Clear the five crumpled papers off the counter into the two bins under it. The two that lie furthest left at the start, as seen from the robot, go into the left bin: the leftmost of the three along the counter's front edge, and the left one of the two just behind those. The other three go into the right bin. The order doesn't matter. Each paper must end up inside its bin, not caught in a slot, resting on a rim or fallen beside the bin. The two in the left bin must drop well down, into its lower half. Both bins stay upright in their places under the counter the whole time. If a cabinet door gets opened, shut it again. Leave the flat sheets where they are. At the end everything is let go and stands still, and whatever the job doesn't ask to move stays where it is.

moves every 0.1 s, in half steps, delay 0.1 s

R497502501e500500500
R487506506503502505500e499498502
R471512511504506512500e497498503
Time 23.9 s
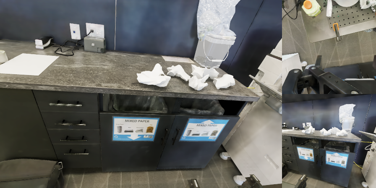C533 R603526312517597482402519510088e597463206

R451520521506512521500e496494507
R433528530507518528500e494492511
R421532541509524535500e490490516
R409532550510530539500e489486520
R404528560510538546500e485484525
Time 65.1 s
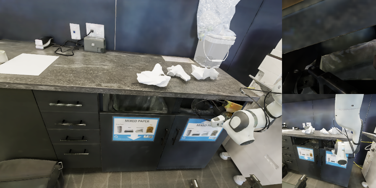C533 R632622447479493598592531522089e636521326

hold
hold
hold
hold
hold
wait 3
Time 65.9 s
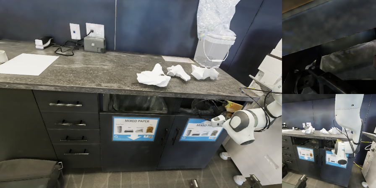C533 R632622446479493598592531522088e636521326

hold
hold
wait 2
R497498478494500494500
R494496454487500489500
R493490428479500482500
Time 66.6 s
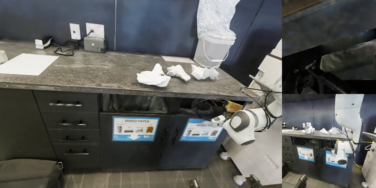C533 R632622446479494598592531522088e636521325

R495482410474500478500
R494476405472500476500
R491466400470498475500
R490462398470498477500
R490458399472498478500
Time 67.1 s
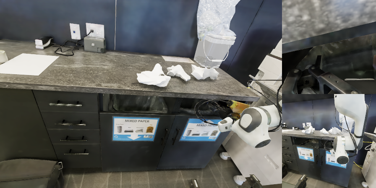C533 R631620431479512597595525518088e635503321

R486442398467498478500
R485428396462498476500
R481404413457500477500
R475384430456500479500
R466368463457502483500
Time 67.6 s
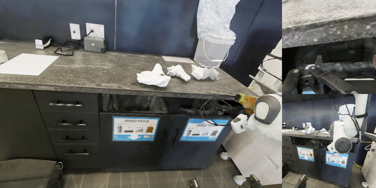C533 R630612413481537591598517514088e628480311

R460362488456504487500
R452366522459510490500
R446374547460512493500
R436392576470522496500
R430410595479530499500
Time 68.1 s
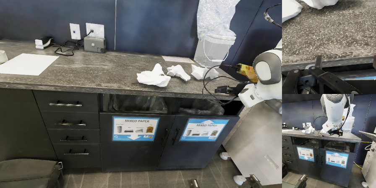C533 R622588411490563577599512504088e611461298

R425440597491538503500
R427462591499540504500
R452486574502530501500e389536553
R457494572506528496500e357544549
R455492571506528496500
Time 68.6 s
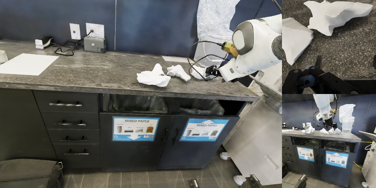C533 R610575421504567574597516481088e595461299

R451488570508526494500e330562535
R457486566506520494500e357560530
R460486562510516491500
R472486558508514490500
R481486555508514490500
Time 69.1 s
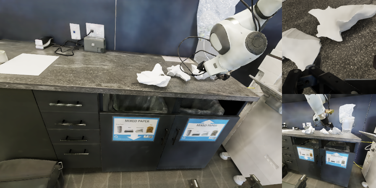C533 R602574426514565574593518467088e574467302

R483484551508512490500
R481484549508510490500
R476484547508508490500
R472484545510508491500
R470484545509508492500
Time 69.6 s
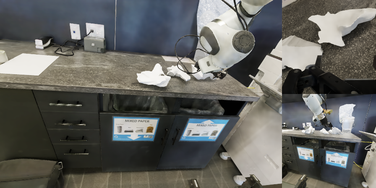C533 R601573429521563575590518460088e564472303

R474486540507504492500
R479488537505502491500
R484488535505500491500
R487486533505498491500
R485484533505498491500
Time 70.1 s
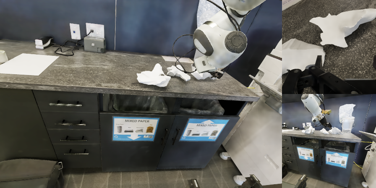C533 R599573430524562575588519456088e559476303

R481484532504496493500
R480488527503496492500
R485494518e480520504
R494498511
R501500504
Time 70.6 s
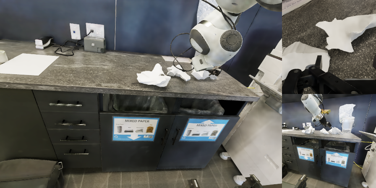C533 R597571434524560576589517458088e557478304

hold
R505498497
R505496497
R503496497
R499498496
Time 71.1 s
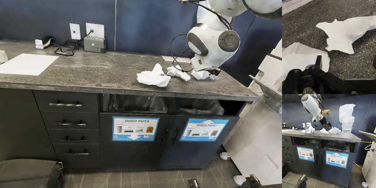C533 R597571434526560576589515458088e555480304

R497500495
R497500495
R497500495
R497500495
R506516519501504509500
R514530541503508516500
R521540558504512518500
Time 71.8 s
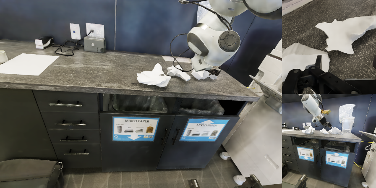C533 R597572435525560576589517457088e556480305

R525536563506510515500e522546554
R523534563506508508500e511554550
R512538557503504503500
R500542551
R502540545
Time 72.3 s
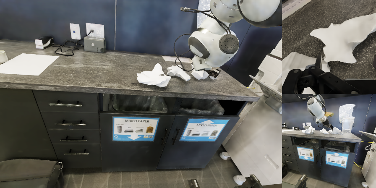C533 R601576442524561576585525453088e560483312

R506534540
R509530537e489548526
R507528534e488546523
R504530533
R500532532
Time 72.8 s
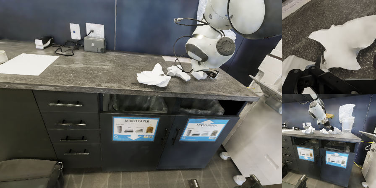C533 R603579446524561576585525453088e560488315

R502528526
R505522523
R504518518
R503516516
R501516515
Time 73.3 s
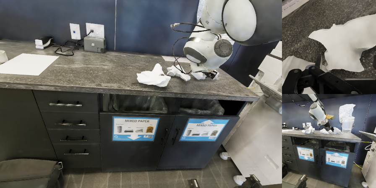C533 R603581448524561576585525453088e560490316

R501518515
R502516513
R501514509
R500508506
hold
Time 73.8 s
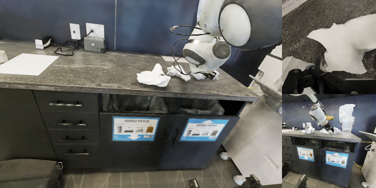C533 R603583449525561576585525453088e560493318

hold
R500494500
R501494498
R501496496
R501496496
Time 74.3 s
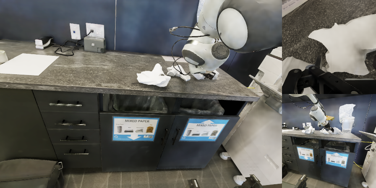C533 R603583450524560576585525453088e560494318

R499498496
R499498496
R499498496
R499498496
R499498496500500500460
R499498496500500500460
R499498496500500500460
R499498496500500500460
R499498496500500500460
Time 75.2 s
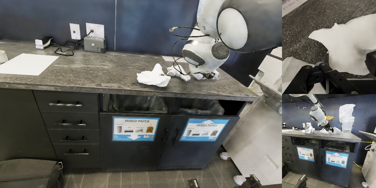C533 R603583450524560576585525453061e560494318

R499498496500500500460
R499498496500500500460
R499498496500500500460
R499500496500500500460
hold
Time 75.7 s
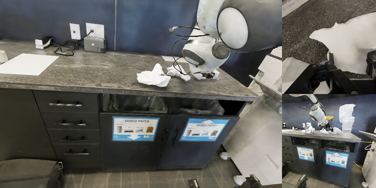C533 R603583450525560576585525453051e560493318

hold
hold
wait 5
R507490479498496499490
R515482456496492501490
R523474432494488500490
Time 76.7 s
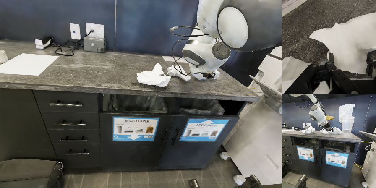C533 R604582449525560576585524453051e560492317

R524468415491484501490
R525466407491482501490
R521468401491480503490
R520472397491480503490
R518474396491480503490
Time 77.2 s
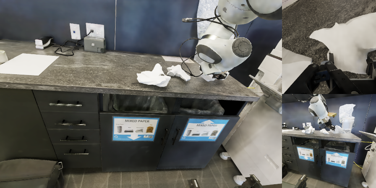C533 R610577435521563575588521458051e562479309

R507482424493484502490
R507484424495484503490
R511484424495482503490
R519484413493480502490
R513484437495484503490
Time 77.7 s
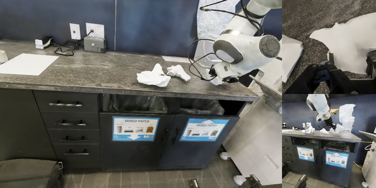C533 R615575420515567573591519463051e568467299

R512480434497484503490
R514480429497484501490
R519480418496482501490
R512482441497486501490
R512482439499484504490
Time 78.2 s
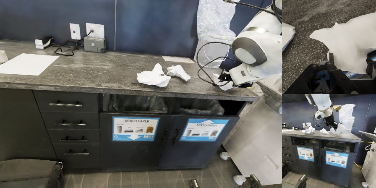C533 R619574405511570571593517469051e577458290

R516480434499484504490
R524480424499482502490
R517480444499486502490
R519484439499488504490
R520488433499488504490
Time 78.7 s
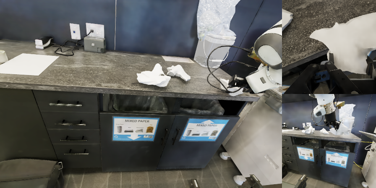C533 R623574392505571570595517476051e592452280

R525490426499490502490
R529504425501490503490
R533514427503490503490
R529512444503492503490
R521530463508494503490
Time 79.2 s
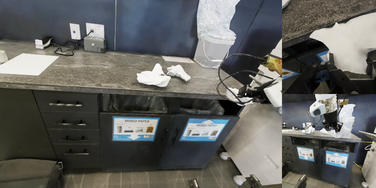C533 R626577379500573569596518481051e610450270

R520548477510494501490e475498517
R521542488508496496490
R523558501506498496490
R525570521506498494490
R527576526503498492490
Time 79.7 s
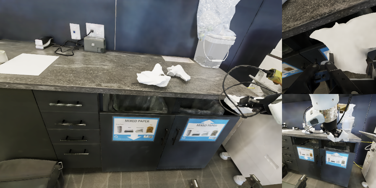C533 R625585372494567574596524486051e611451270

R524588536499498489490
R520596547499496489490
R517604556501496490490
R521606564503498492490
R522606573504498493490
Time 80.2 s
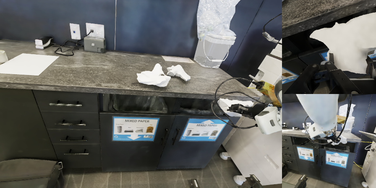C533 R623597378492560579597525492051e586457290

R520600578504498495490
R517596586505498497490e446620621
R511592592506496500490e467616609
R512578582506498500490
R510574584508498501490
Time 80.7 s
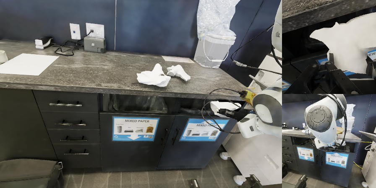C533 R623609391491554583597523496051e574473309

R506572589510496501490
R505564573508496503490e512576563
R503566579508496503490e523576563
R503564585509496503490
R504552575508496501490
